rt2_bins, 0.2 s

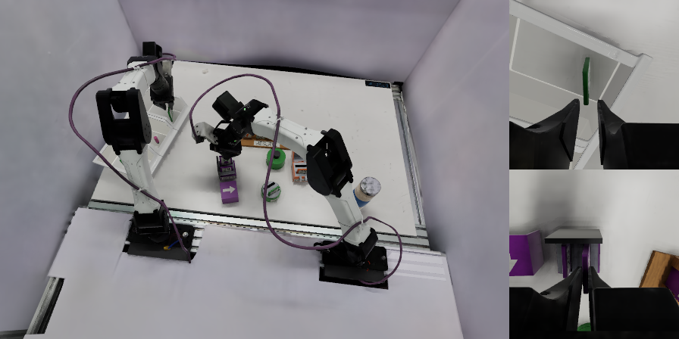R 264 138 93, -13 51 -85, 97 26 1, 6. L 462 386 85, 38 7 -92, 17 -99 0, 21. Camera -198 5 891, 47 3 -88, 11 -99 2

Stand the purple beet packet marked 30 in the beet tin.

0 128 128 128 128 128 128 255 128 128 135 129 129 128 188
